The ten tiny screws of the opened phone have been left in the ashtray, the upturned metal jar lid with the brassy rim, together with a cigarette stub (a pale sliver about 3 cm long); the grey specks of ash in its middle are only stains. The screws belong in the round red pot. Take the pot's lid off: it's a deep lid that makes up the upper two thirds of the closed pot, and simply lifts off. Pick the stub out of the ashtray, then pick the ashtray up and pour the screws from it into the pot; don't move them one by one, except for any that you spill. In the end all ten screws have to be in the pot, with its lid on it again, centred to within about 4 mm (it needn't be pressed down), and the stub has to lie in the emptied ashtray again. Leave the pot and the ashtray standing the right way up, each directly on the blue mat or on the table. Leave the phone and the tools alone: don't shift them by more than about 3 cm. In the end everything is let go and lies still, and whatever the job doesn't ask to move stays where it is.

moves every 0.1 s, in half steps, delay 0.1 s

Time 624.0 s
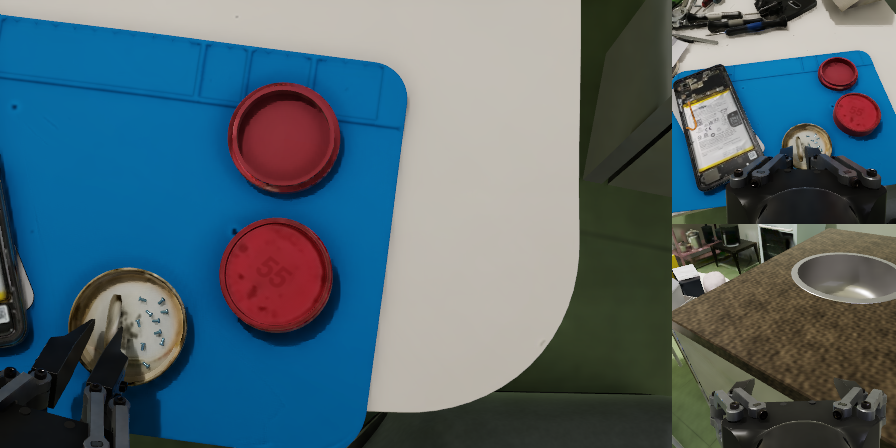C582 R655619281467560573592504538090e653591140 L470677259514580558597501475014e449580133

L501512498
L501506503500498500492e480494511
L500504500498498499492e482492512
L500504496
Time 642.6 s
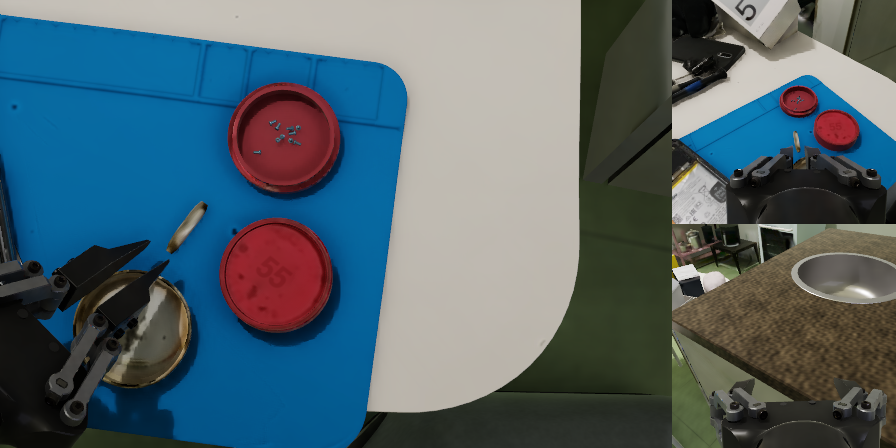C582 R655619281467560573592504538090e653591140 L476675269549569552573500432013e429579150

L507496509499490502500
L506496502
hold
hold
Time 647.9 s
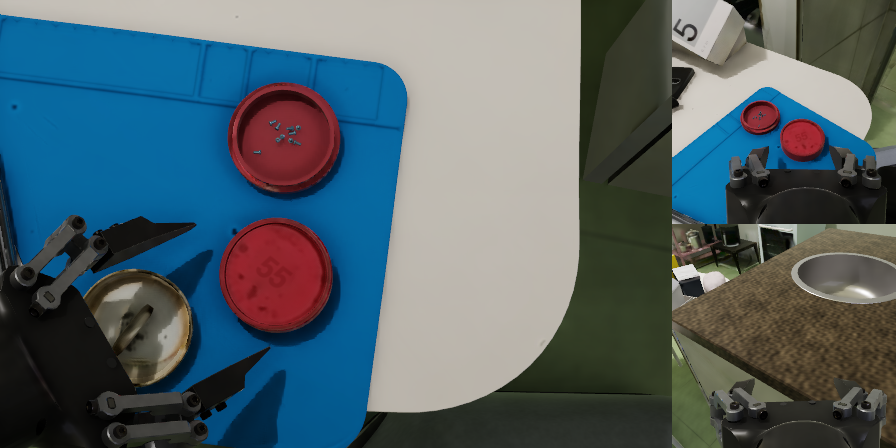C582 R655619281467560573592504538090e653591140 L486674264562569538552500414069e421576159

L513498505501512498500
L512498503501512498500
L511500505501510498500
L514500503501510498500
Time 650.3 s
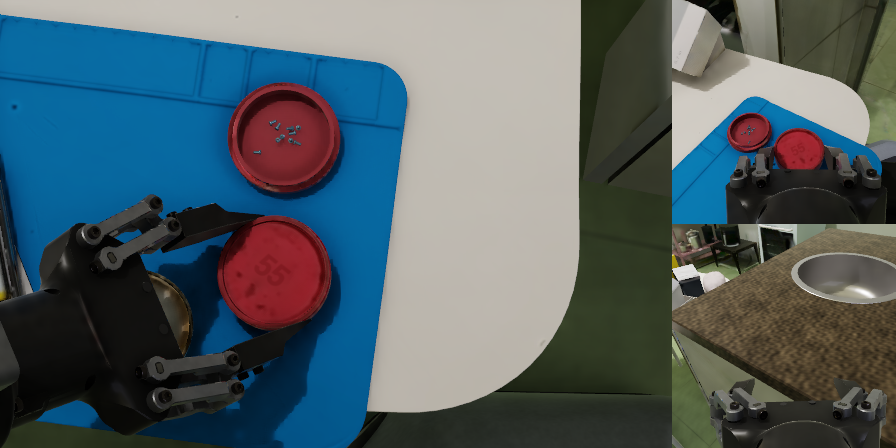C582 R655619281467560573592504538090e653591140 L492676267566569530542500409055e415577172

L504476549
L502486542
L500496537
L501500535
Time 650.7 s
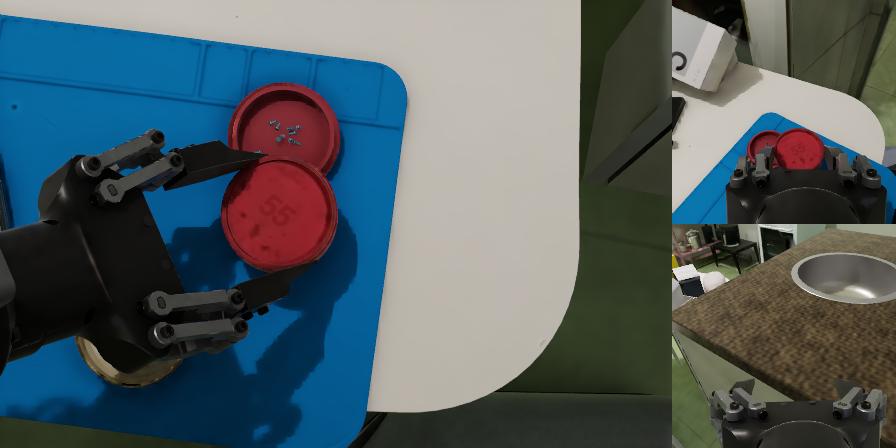C582 R655619281467560573592504538090e653591140 L493672274566568530542500409055e413578176

L500500532
L500502526
L500502517
L499504513
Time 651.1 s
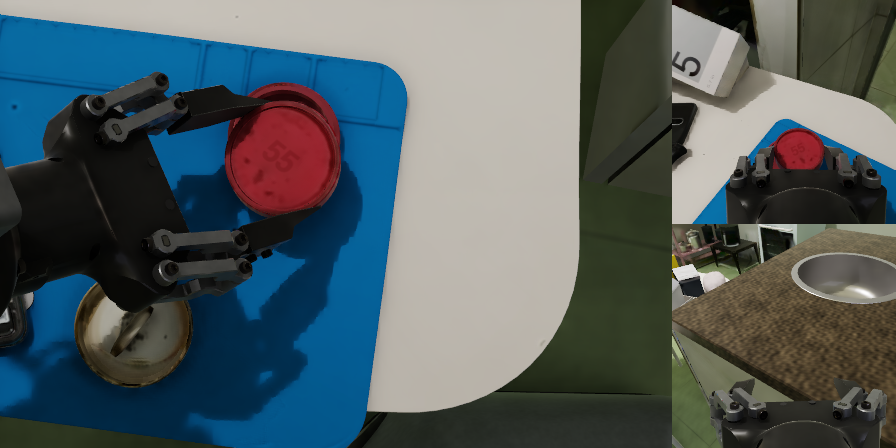C582 R655619281467560573592504538090e653591140 L493672280566568531541500409055e410577184

L500506511
L500506511
L500506511
L500506511
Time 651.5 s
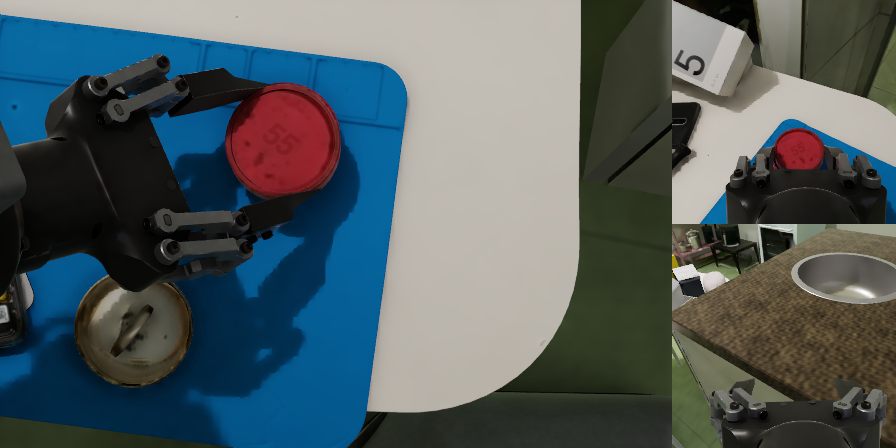C582 R655619281467560573592504538090e653591140 L493673283566569530542500409055e409577187

L501506509
L501504507
hold
hold
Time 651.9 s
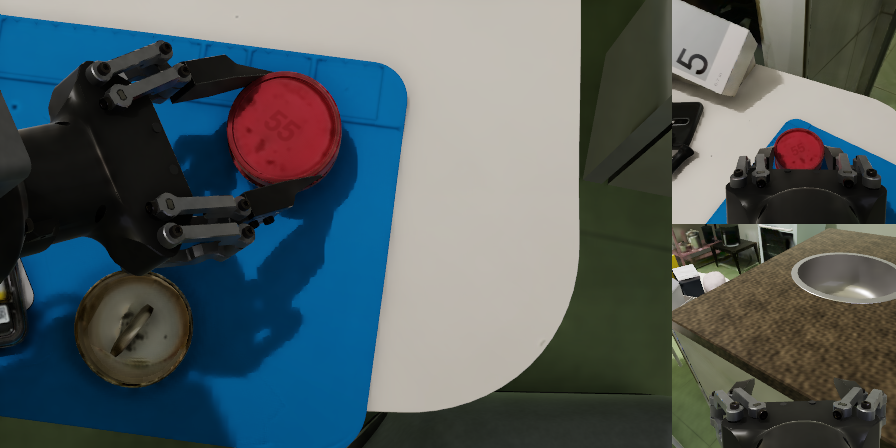C582 R655619281467560573592504538090e653591140 L493674284566569530542500409055e409576190

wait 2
L500502500
L498506499
L498508499
L500510500
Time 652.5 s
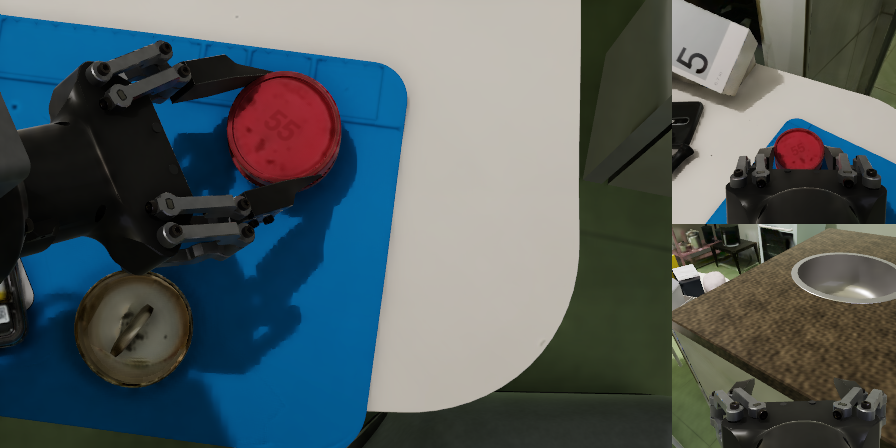C582 R655619281467560573592504538090e653591140 L493674284566568531542500409055e409576191

L501506498
hold
hold
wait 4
L501500498500500500515
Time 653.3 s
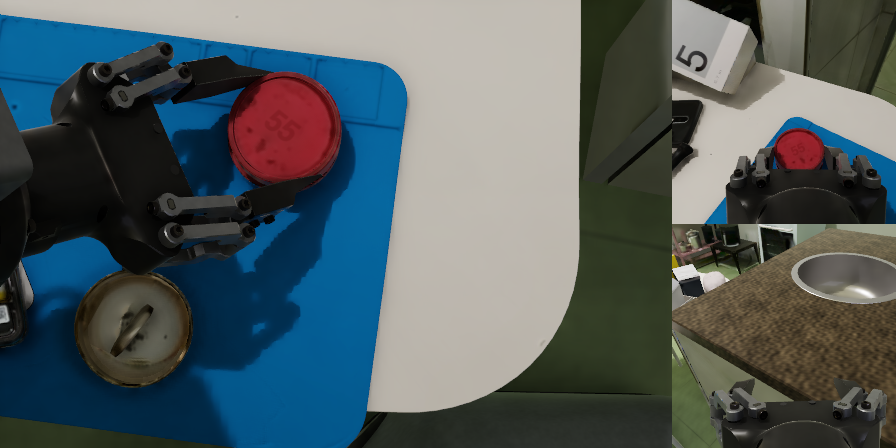C582 R655619281467560573592504538090e653591140 L493675284566568531542500409055e408575192

L501500498500500500515
L498482499500500500517
L498464499500500500509
L486444498503500499511
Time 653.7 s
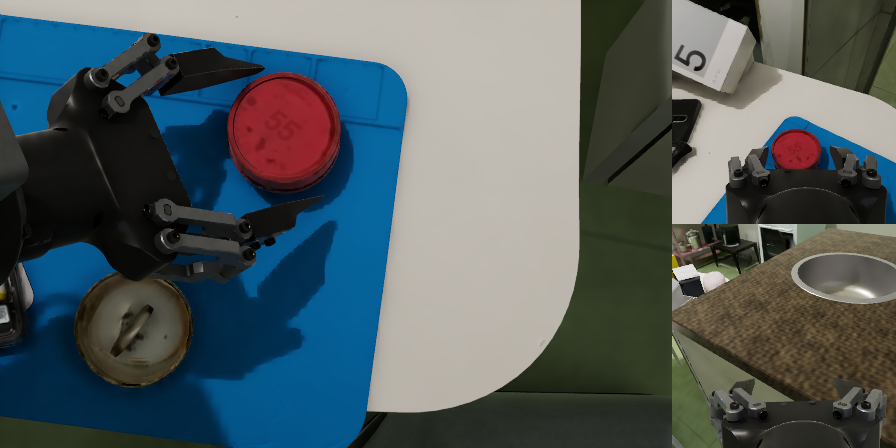C582 R655619281467560573592504538090e653591140 L493673283566569530542500409072e409576188

L471434491503500499508
L463438491502498501510
L464446494502500501506
L472458495503500499507
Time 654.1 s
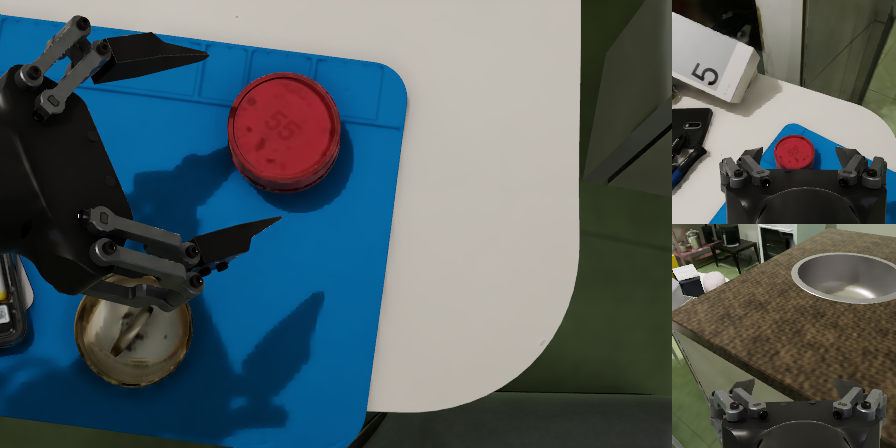C582 R655619281467560573592504538090e653591140 L487662281567568529541499409084e413580176

L476466497
L486480498
L494492504
hold
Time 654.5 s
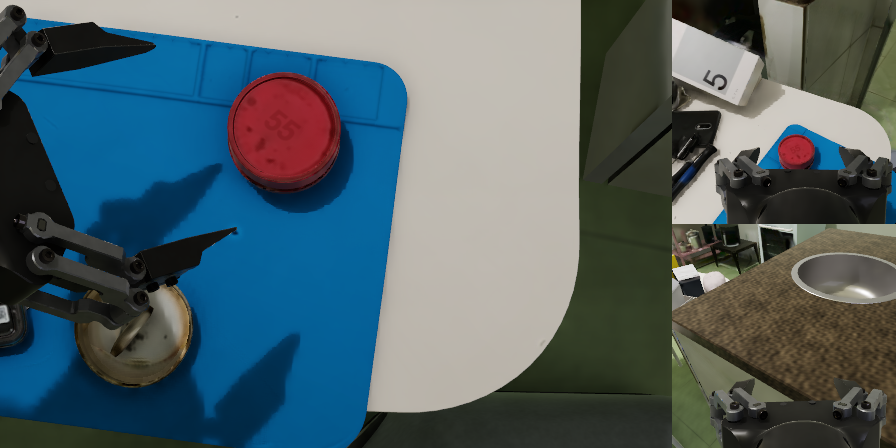C582 R655619281467560573592504538090e653591140 L483656280567568530541500409089e415581171

hold
hold
hold
hold
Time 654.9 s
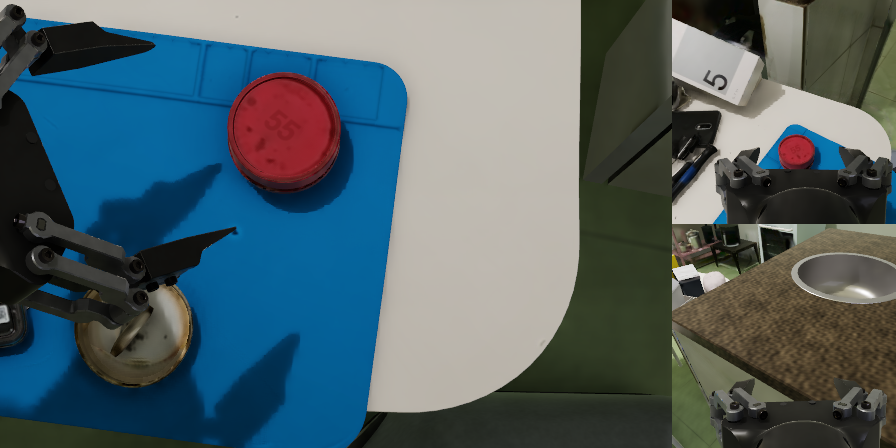C582 R655619281467560573592504538090e653591140 L483656280567568530541500409089e415581171

hold
hold
hold
hold
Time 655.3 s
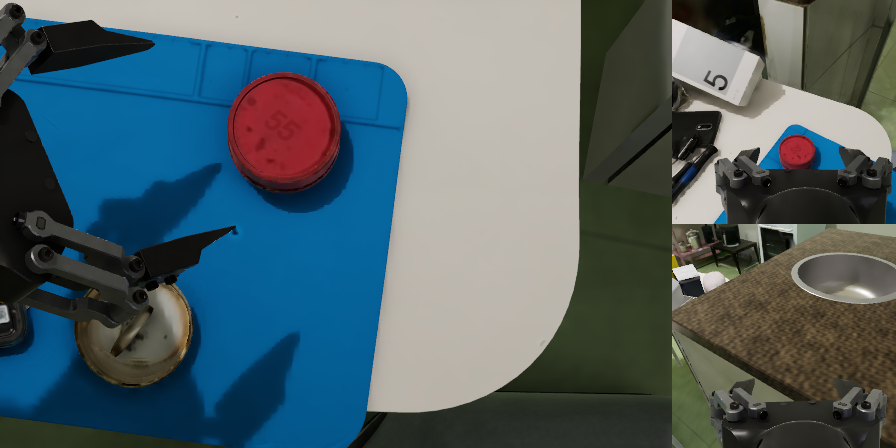C582 R655619281467560573592504538090e653591140 L483656280567568530541500409089e415581171

hold
hold
hold
hold
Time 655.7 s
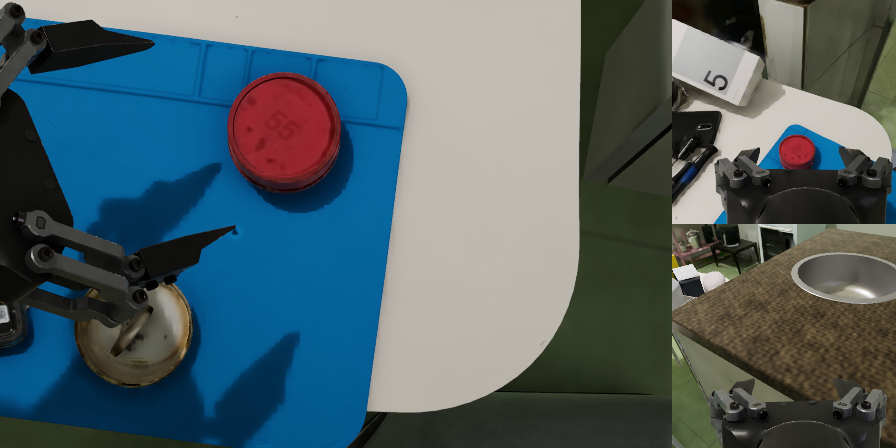C582 R655619281467560573592504538090e653591140 L483656280567568530541500409089e415581171

done
